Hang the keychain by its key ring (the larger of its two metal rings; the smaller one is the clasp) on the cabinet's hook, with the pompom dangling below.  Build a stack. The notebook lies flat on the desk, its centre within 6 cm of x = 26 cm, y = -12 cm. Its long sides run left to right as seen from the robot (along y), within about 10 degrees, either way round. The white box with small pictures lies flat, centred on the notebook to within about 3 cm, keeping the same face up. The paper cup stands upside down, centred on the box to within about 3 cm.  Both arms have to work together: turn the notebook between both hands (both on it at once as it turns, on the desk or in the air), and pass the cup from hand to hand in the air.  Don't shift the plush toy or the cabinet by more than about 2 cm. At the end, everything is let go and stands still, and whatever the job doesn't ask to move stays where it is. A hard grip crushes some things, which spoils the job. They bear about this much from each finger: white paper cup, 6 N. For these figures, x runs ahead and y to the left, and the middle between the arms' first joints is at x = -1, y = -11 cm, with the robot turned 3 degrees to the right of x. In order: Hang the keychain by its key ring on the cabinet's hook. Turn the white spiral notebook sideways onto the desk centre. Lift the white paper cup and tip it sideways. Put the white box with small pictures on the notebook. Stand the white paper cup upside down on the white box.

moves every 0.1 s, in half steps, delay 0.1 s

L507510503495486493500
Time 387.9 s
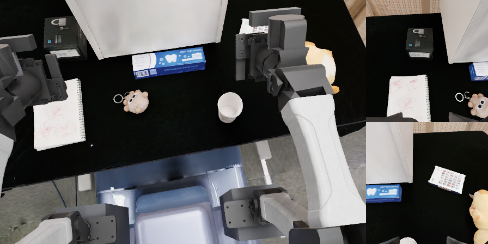C571 R537657340494568573600500509074 L412658327490569572599501512073

L517518507490472486500
L524528511487460481500
L524542511482452478500
L519550508480448478494
L519546510480446478494
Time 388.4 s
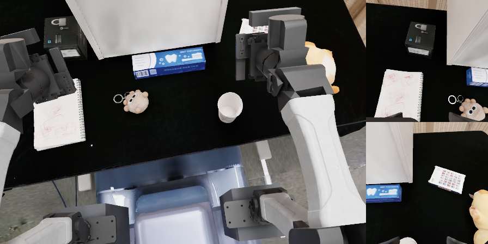C571 R537657340494568573600500509074 L417660328486573567596493528071

L518542512482444478500
L520542514484444479500
L522542512484444479495
L522542510484444479495
L524542513484446479500
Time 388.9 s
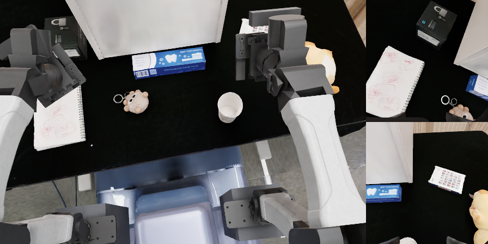C571 R537657340494568573600500509074 L422666330479583552581485557061

L524542515486446479500
L526544513484446479496
L526544511484446479500
L528544513484446479495
L530544514484448479500
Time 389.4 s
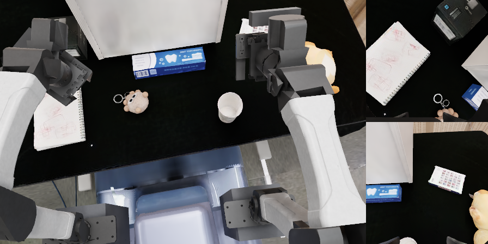C571 R537657340494568573600500509074 L426672332477590536557483580055

L532544512484448479500
L535546511482448476500
L537546511482448476495
L539546511482450474495
L541546510482450474500
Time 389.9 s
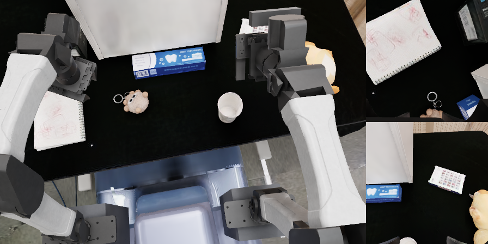C571 R537657340494568573600500509074 L431677334479596521526485595049

L541546508480450474500
L541548508480450474495
L541548508480450474495
L541552508479450474495
L541556508479450474500
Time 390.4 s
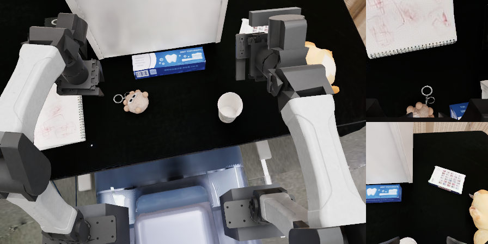C571 R537657340494568573600500509074 L437683337489599509495491599042

L531564508481462480500
L521566506484474487500
L513564505487484492500
L509564498485490493500
L506564489485492495500
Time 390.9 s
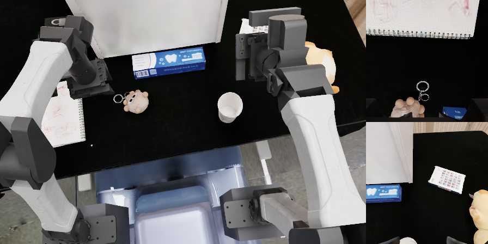C571 R537657340494568573600500509074 L441689342498600505476495597042

L505564485482494497500
L503562482482496499500
L501562482482496499500
L501560484484496499500
L501558482484496497500
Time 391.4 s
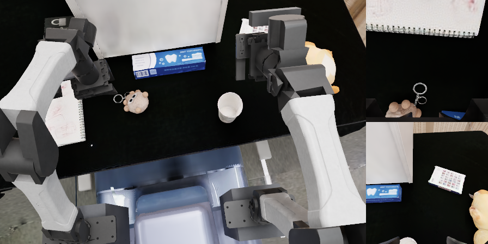C571 R537657340494568573600500509074 L441693343499600504473496596042

L500554478484498499500
L501552474484498499500
L501548474484498499500
L501546474484498499500
L501544476484498499500
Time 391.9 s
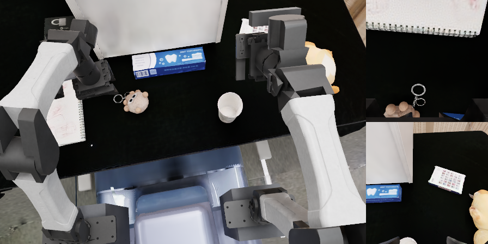C571 R537657340494568573600500509074 L442695344500600504473496596042

L501544476484498499500
L500538478486500499500
L501522486492500500500
L501506494
hold
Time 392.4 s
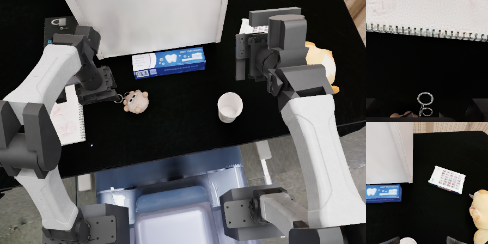C571 R537657340494568573600500509074 L442701341500600497472503596042

hold
L500516498
L501530496
L501532494
L501530496
L500526498
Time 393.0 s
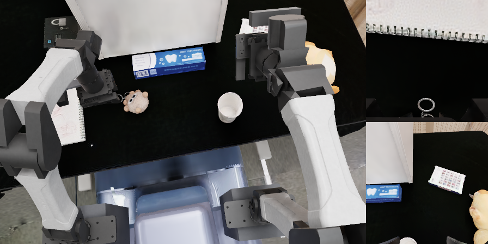C571 R537657340494568573600500509074 L442704340500600497472503596042

L500524500
L498516498
L500514500
L500516502
L500520502
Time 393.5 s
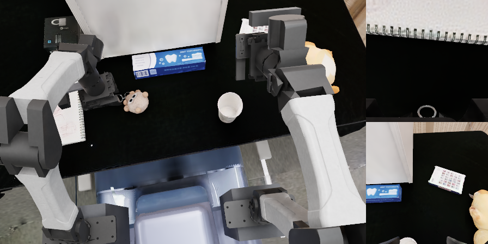C571 R537657340494568573600500509074 L442708340500600497472503596042

L500522500
L500516498498500500495
L498516498498500500495
L501516494498500500495
L501516492496502499495
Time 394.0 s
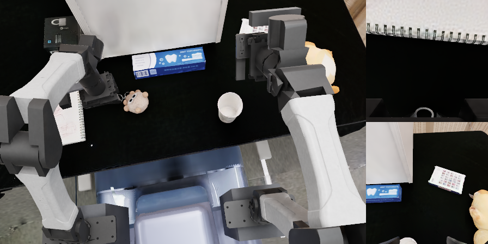C571 R537657340494568573600500509074 L442709341500600499472501596035

L501516492496502499495
L502514488494502501495
L500516488494502501495
L500514488494502501495
L502514488494502501509
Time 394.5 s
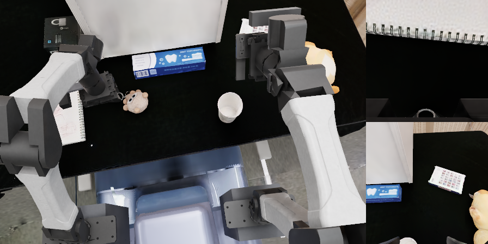C571 R537657340494568573600500509074 L441709342500600500471500596028

L502514488494502501500
L502514488494502501500
L500514488494502501500
L502514488494502501500
L502514488494502501500
L500514488494502501500
L500514488494502501500
L504492489494502501500
L506468489494502501500
L509446494498504502500
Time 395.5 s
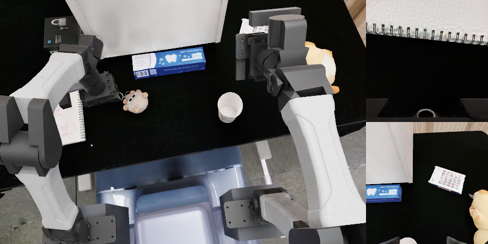C571 R537657340494568573600500509074 L441709341500600498471502596028

L512426510506506501500
L523404531521518508500
L530390534530528516500
L533386529534538523500
L527382528540544528500
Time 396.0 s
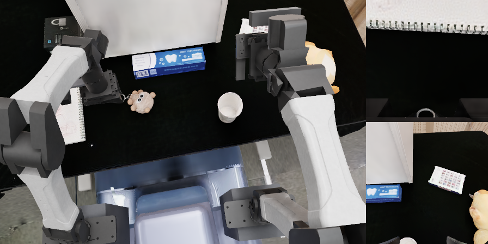C571 R537657340494568573600500509074 L445702338496600494478505597028

L519382528542544528500
L516386525539544530500
L514386523539544532500
L516386521539544532500
L517382519539544532500
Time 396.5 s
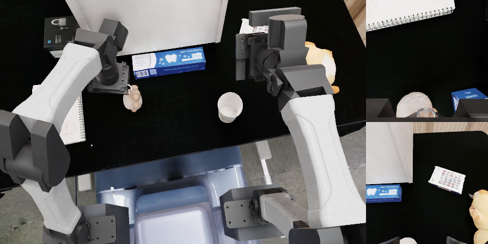C571 R537657340494568573600500509074 L452690340482598513506488599028

L517380519539544530500
L514378521539544530500
L514378521539544530500
L516376525539544530500
L520374526541544530500
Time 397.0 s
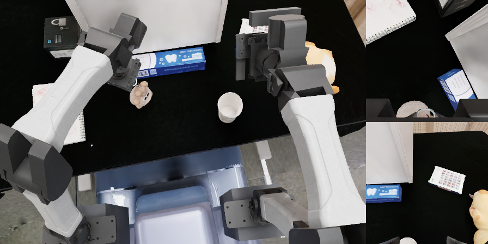C571 R537657340494568573600500509074 L458678341473591533537478590028

L519372528542544528500
L518372526540542528500
L516370525540542528500
L514368525540542528500
L514368521539542530500
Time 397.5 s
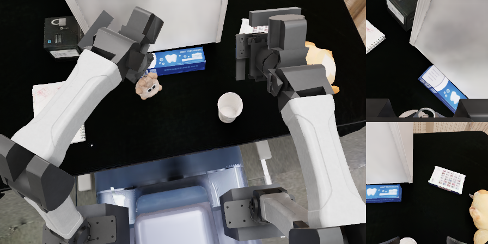C571 R537657340494568573600500509074 L464666346472579555564473572028

L515366519539542530500
L515366519537542529500
L513366519537542529500
L510366520537542529500
L511366516537542531500
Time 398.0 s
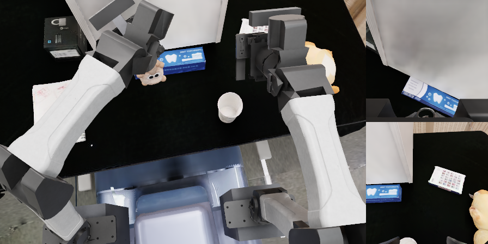C571 R537657340494568573600500509074 L470654351479564574585474546028

L512366514535542531500
L512364512535542531500
L512362512535544531500
L516362511535544529500
L519360508536546527500
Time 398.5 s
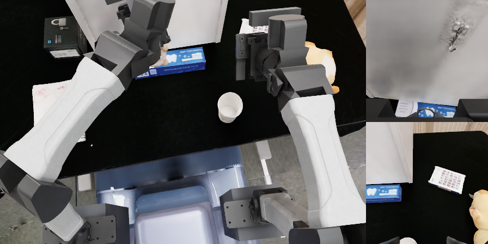C571 R537657340494568573600500509074 L475642358491549586597486519028

L521360506536546527500
L513378508529536520500
L502394509522524512500
L498412512519516506500
L497432514514510503500
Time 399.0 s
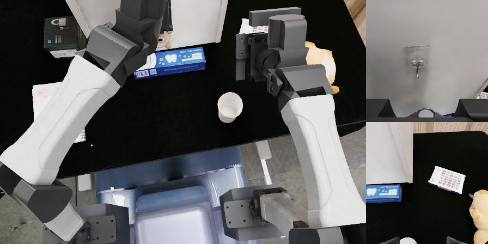C571 R537657340494568573600500509074 L480629361506538592600498495028

L492454519509506504500
L490460522509504504500
L488462520507502503500
L488458518508502501500
L488456512508502500500
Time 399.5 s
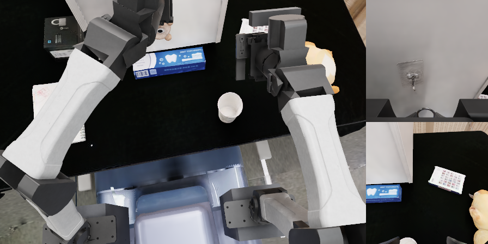C571 R537657340494568573600500509074 L481626365509536593600500490028

L487458506508500500500
L486460501508500500500
L487462502508500500500
L487462502508500500500
L487462502508498500500
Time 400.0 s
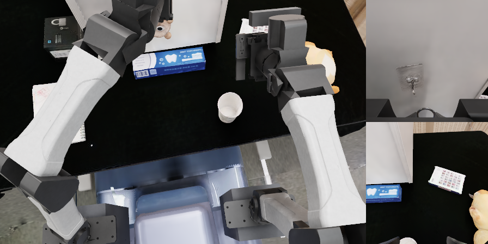C571 R537657340494568573600500509074 L481625366510536593599500489028

L488466500508498500500
L492476499
L492488499
L494488499
L494488499
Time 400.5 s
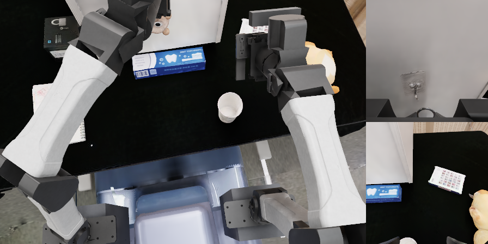C571 R537657340494568573600500509074 L480623366510534594599501489028

L496488497
L496490497
L496492497
L496492497
L496492497
L498492498
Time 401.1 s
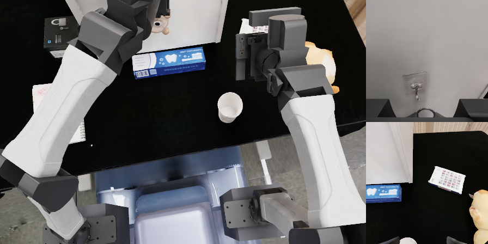C571 R537657340494568573600500509074 L480622366510533594599501490028

L498494498
L498492498
L498494498
L498494498
L498494498
L500496498
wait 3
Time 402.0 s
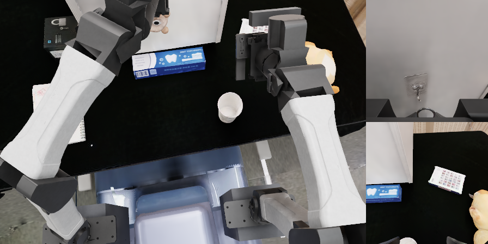C571 R537657340494568573600500509074 L479621366509532594599500490028

hold
L498504512
L494504521
L492504531
L496510534496502501500
L505530536491504504500
L512554533487506506500
L516564532486506508500
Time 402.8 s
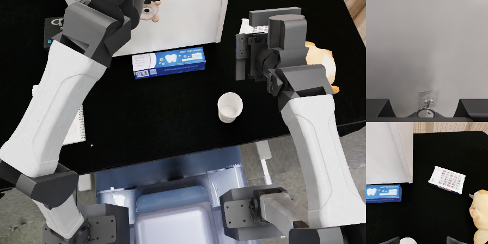C571 R537657340494568573600500509074 L475614369507527596600498493028

L516560525487506506500
L516558521489506506500
L515558517491506504500
L515558515491506506500
L512564510486506508500
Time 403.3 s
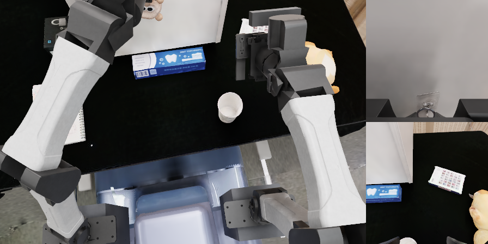C571 R537657340494568573600500509074 L476617372508528596600498493028

L511550508489506506500
L509546508489506506500
L509546508489506506500
L509546508489504506500
L509544506489504506500
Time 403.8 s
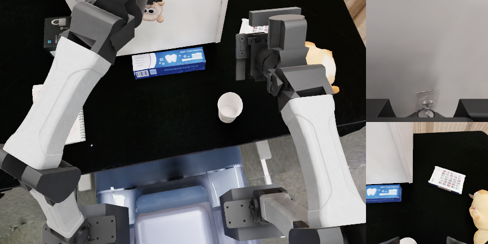C571 R537657340494568573600500509074 L476618372508529595600498492028

L509540506491502504500
L509534508493502505500
L507528507495502503500
L503514505
hold
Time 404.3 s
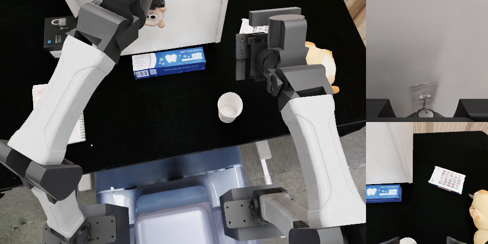C571 R537657340494568573600500509074 L477624373509534594599501490028

L500490500
L500490500
L500490500
L500492500
L500494500
L498494498
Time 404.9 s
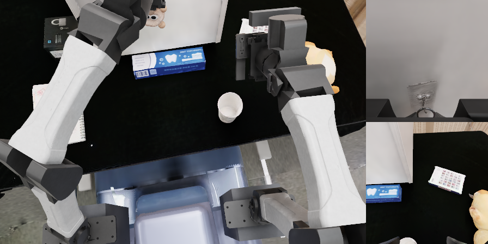C571 R537657340494568573600500509074 L477624373509533594599501490028

L498496498
L498496498
L498496498
L498496498
L498496498
L498496498
L498496498
L498496498
L498494498
L498494498
R471508492497502506500 L498494498500500500514
R444516483494504511500 L498494498500500500513
R423524477491508517500 L498494498500500500506
R447524480492510513500 L498494498
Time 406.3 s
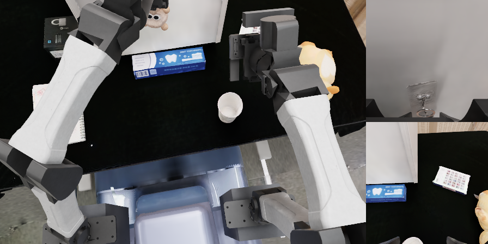C571 R531657340491568573599502511074 L477625373510533594599501490041

R450532476489514514494 L500492492
R442540473485514514494 L502490488
R427544468485514517500 L503488484
R450538476487512514500 L503488484
R450544476486514512500 L502490460
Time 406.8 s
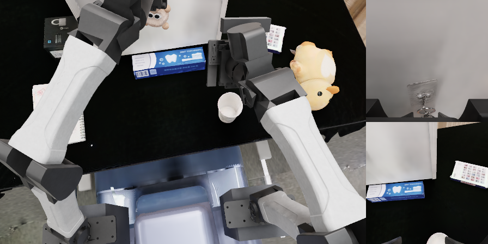C571 R517659336486569571599512508068 L477625372509534594599501490039

R441546477483516513500 L500496437
R424552473483514515500 L500496425
R448548482484514511500 L506490444
R448546482486514512494 L486512467503496494500
R441546481486514512494 L460540484499494494500
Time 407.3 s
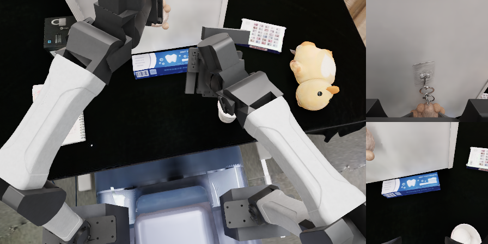C571 R505663332482572567598521503066 L475623362511533594599501488039

R426550474483514513500 L443568487494494497500
R449548478484512509500 L454552495494496497500
R448544482486514512500 L454546495494498497500
R441542481488514512500 L456544494499502494500
R424550473485514514500 L445554492497502493500
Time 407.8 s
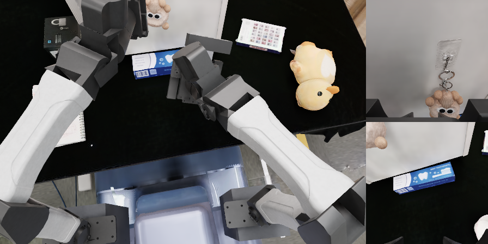C571 R492666328478573564595530498063 L465632360508535594600500492039

R447546480486512510500 L459544492
R448542482486514510494 L462548495494502499495
R441542481486514512494 L462550495496504497495
R423546475485512514500 L446560494494502499500
R443536481488512510500 L458546494494502499500
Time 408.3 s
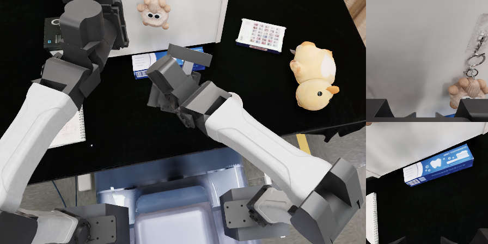C571 R478672324474575560592538492055 L454642360507536593600497494032

R442530483490512512500 L460546497492502499500
R434526485491514515500 L460548497492502499500
R418528481489512516500 L444558496490500498500
R439524487490512512500 L460548497492502499500
R437518490491512515494 L462550497490502498494
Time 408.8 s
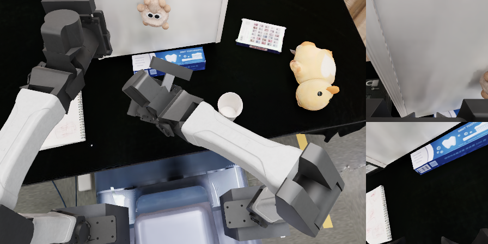C571 R466678319471577556589544486057 L442651360505541591600496497033

R427516490493512517494 L460550498490502498494
R412522483490512519500 L447562498486498499500
R436522484492510513500 L462554499488498500500
R437522486492512513500 L463560501484500499500
R429520487491512515500 L459574502480500498500
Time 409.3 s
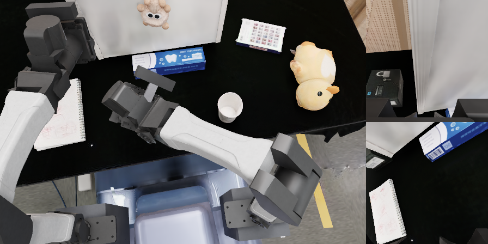C571 R453681315466577554584551480051 L432657359503546589600494500027

R414524482491512517500 L442592503476496499500
R436524484492510513500 L459586500475498501500
R437524486490510512494 L462590497473498501493
R429524487491512515494 L460588498472498499493
R412526481491512517500 L443594501470494498500
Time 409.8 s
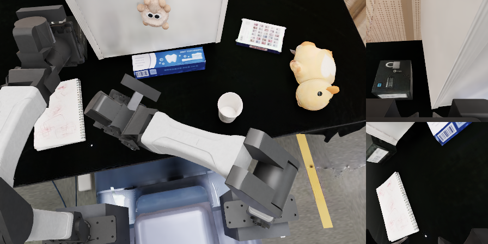C571 R440684312461576552578557474045 L422667360500554584600494504019

R437526480490508510500 L457574504478496500500
R438528482490510512500 L459558511482496501500
R429526487489512514500 L457550514482496501500
R412528481488512518500 L442562516478494500500
R435528480490508512500 L455552514482496501500
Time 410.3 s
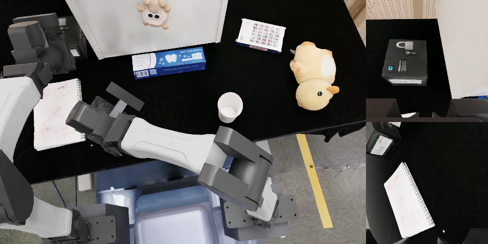C571 R426687309456574551571563468045 L411680359496567574599495510020

R437530480490508510494 L455554514482496501492
R430530483490510512494 L452552515480496500492
R418530481491510517500 L444556518480494500500
R439532478492508511500 L453552513484494501500
R448532482490508508500 L461548513486496501500
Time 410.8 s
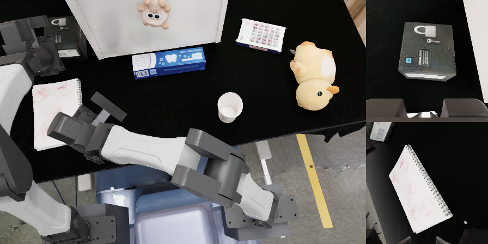C571 R412691305451572549563568463039 L400690359492576564599496516013

R453526489492508509500 L467542512486498501500
R455524491492508509500 L467538514487498502500
R461526489493506507500 L469536513487496502500
R466526487495506505500 L474534509490498500500
R470526488495504503500 L478530510492498500500
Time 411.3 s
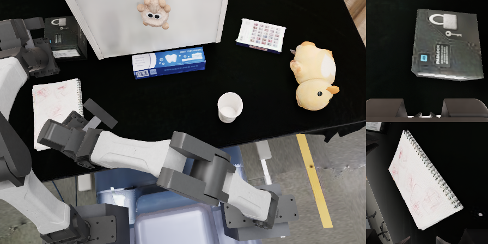C571 R404693303448571547558570458039 L394696360491581558598498518013

R473524491496504501500 L480530508492498500500
R475524491496504501500 L482528509492498500500
R477524492496504501500 L482530509492498500500
R479528492496504501500 L482530509491498502500
R483528491 L484526507492498500500
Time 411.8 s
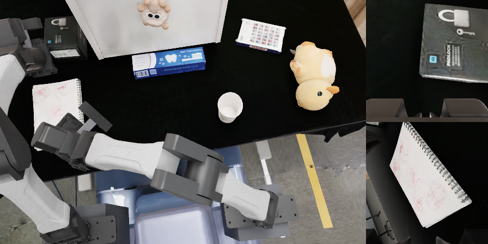C571 R400693302447570547555571456039 L391698360491583555598498519013

R489528494 L489522506494498501500
R491524494 L493520507
R493522497 L493518507
R493522497 L493518507
R493522497 L493518507
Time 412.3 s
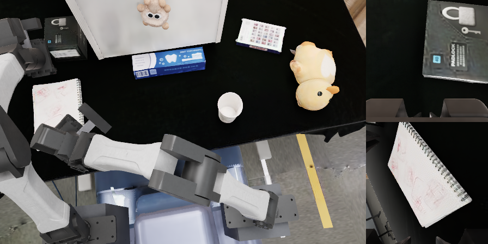C571 R399695302447571547555571455039 L391699360491584554598498520013

R495520495 L495516505
R496512497 L496510501
L496504501
R498496502
hold
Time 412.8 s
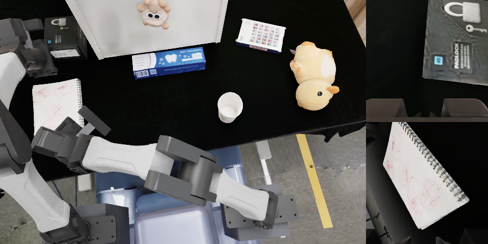C571 R398697301448571547555570455039 L390701361491585552598498520013

hold
hold
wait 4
R502510502 L502510498
R499516504 L503518496
R501522504 L503522494
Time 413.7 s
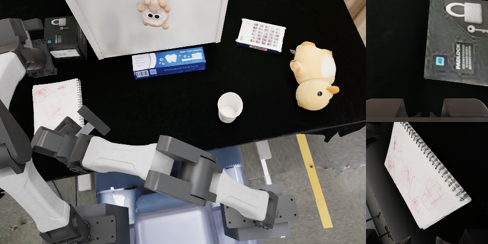C571 R398697301447570547554571455039 L390701361490584553598499520013

R505532505 L507528487496500499500
R507534503 L508536481492500499500
R509532504 L508540479492502499500
R509534504 L508542479492502499500
R511540504499500494500 L508542477492502499500
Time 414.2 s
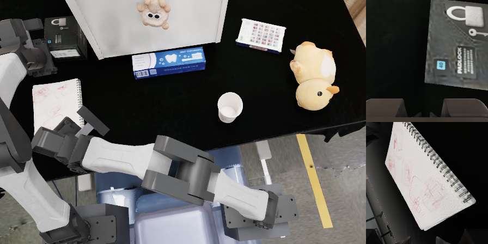C571 R396698302446569547553572455039 L389702362489584554598499520013

R514542503499500494500 L508540479493500497500
R516538501500500492500 L510534479493500497500
R518534499498500491500 L510528481494500497500
R520534500498500491500 L508524481494500497500
R520534502498500491500 L508524481494500497500
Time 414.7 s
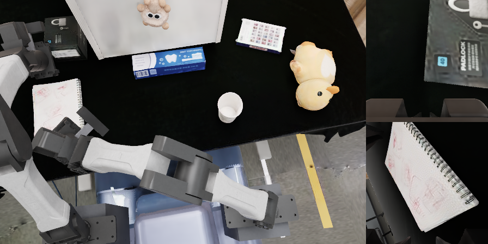C571 R395699302445568548552573455039 L389705362490584553598500520013

R520534500498500491500 L508522481494500497500
R516530499498500491500 L507518485
R511520498 L505508495
R506510499
R506506501
